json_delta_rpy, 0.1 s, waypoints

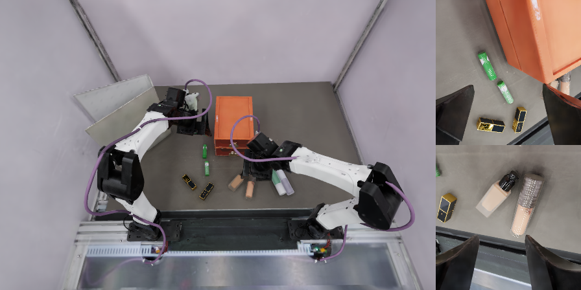R 185 -69 103, 28 28 -92, -6 -95 -31, 57. L 359 126 155, 36 -50 -79, -34 -86 39, 85. Camera -155 30 924, 51 3 -86, -1 -100 -4

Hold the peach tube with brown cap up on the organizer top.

{"right": {"position": {"x": -23.3, "y": -10.4, "z": -20.1}, "rotation": {"roll": -1.6, "pitch": 9.2, "yaw": -4.0}}}
